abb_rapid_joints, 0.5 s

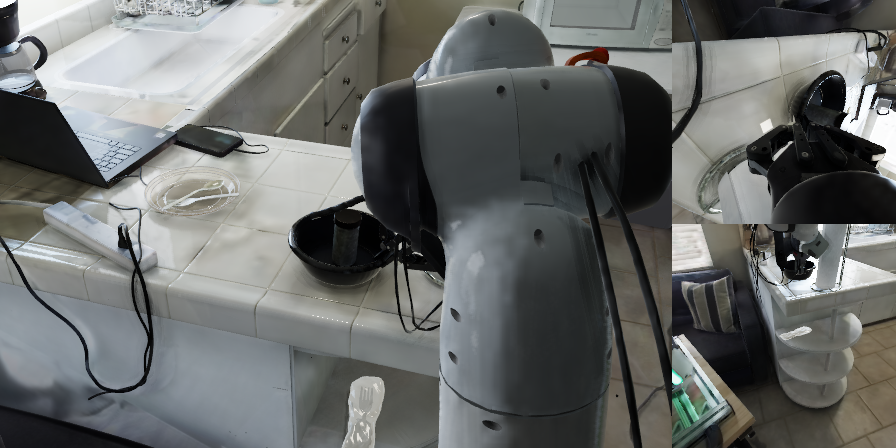R joints 20 10 -32 -126 65 137 -21, 612 -27 367, 42 49 -77, 49 59 64, 10. Camera -293 185 1037, 83 -12 -55, -15 -99 0
MoveAbsJ [20.0,10.4,-32.1,-126.1,65.2,136.7,-20.6], vmax, fine, tool0;
g_MoveTo 9.7;

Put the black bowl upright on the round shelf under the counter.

MoveAbsJ [19.9,9.9,-32.2,-126.4,65.2,136.2,-20.7], vmax, fine, tool0;
g_MoveTo 0.3;
